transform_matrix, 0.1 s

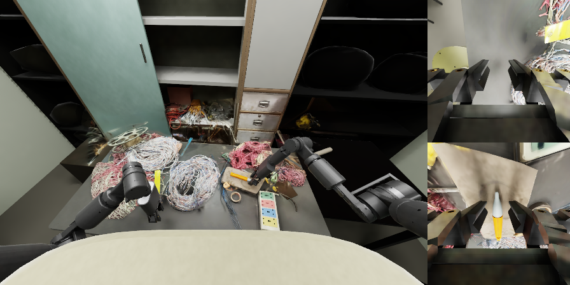R 588 -223 64, 13 29 -95, -91 41 0, 37. L 389 256 84, -1 0 -100, 100 -1 -1, 34. Base. Camera 115 -1 800, 73 0 -68, 0 -100 0
right matrix: -0.391 -0.911 0.135 0.588 -0.865 0.413 0.285 -0.223 -0.316 -0.005 -0.949 0.064; gripper: 0.037
left matrix: 0.006 1.000 -0.010 0.389 1.000 -0.006 0.001 0.256 0.001 -0.010 -1.000 0.084; gripper: 0.034
base: 0.000 0.000 0.000

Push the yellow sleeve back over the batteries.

right matrix: -0.389 -0.911 0.135 0.589 -0.866 0.411 0.285 -0.224 -0.315 -0.006 -0.949 0.073; gripper: 0.039
left matrix: 0.006 1.000 -0.010 0.389 1.000 -0.006 0.002 0.256 0.002 -0.010 -1.000 0.084; gripper: 0.035
